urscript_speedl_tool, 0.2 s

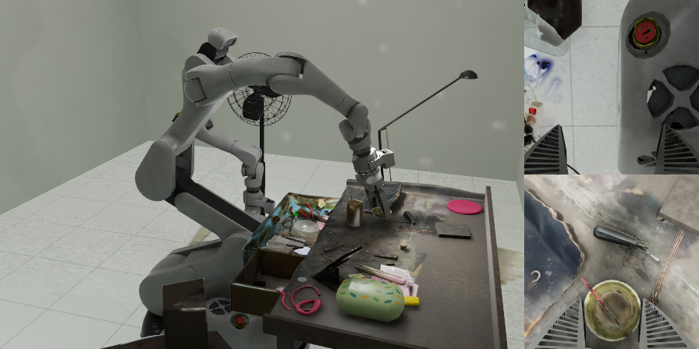R 407 744 1671, 33 93 14, 37 0 -93, 71. L -38 1088 2120, 0 100 0, -30 0 -95, 119. Base. Camera 791, 0 34 94, 100 0 0

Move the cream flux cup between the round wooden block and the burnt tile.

speedl(in_tool([0.014, -0.002, -0.028, 0.00, 0.00, 0.00]), a=5) # right
rq_move(113) # right
speedl(in_tool([0.000, 0.000, 0.000, 0.00, 0.00, 0.00]), a=5) # left
rq_move(2) # left
set_base([0.000, 0.000, 0.00])
